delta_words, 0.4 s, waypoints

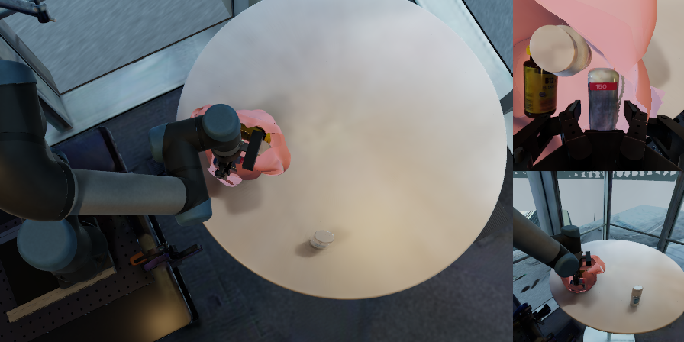R -73 1331 376, 1 100 -1, -28 0 -96, 60. Camera 1395, 0 97 25, 100 0 0

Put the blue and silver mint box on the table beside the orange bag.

R left 3 down 21 tipaway 0 close 1
